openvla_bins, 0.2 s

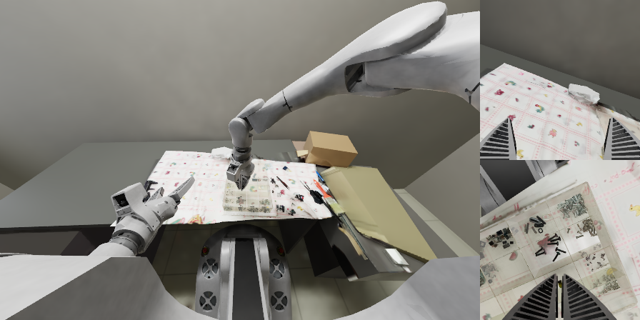R 6 135 665, -1 75 67, -90 -30 33, 5. L -237 93 506, -1 -33 94, 94 -33 -11, 119. Base. Camera 597, 1 -75 -66

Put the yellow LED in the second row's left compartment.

128 136 134 127 128 128 7 128 128 128 128 128 128 253 128 128 128
